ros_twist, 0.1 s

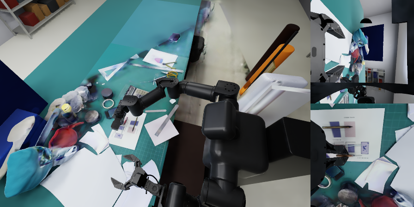R 643 -72 23, 24 2 -97, 97 5 24, 11. L 485 233 212, 96 -14 -25, -15 -99 0, 108. Camera 250 319 1037, 15 -53 -84, -96 -28 1

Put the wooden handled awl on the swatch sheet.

right_twist: {linear: {x: 0.003, y: 0.005, z: 0.003}, angular: {x: 0.00, y: 0.00, z: 0.00}}
right_gripper: {position: 0.025}
left_twist: {linear: {x: 0.000, y: 0.000, z: 0.000}, angular: {x: 0.00, y: 0.00, z: 0.00}}
left_gripper: {position: 0.108}
